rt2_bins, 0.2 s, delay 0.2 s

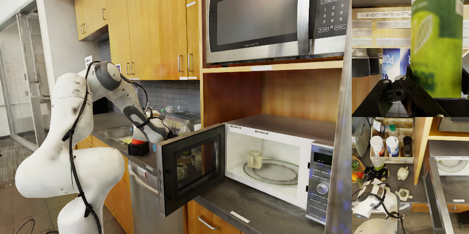R 739 214 127, 90 -31 -31, 32 95 0, 61. Camera -231 -559 504, 74 65 -19, 65 -76 -4

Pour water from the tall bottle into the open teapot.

0 128 128 127 128 128 128 173
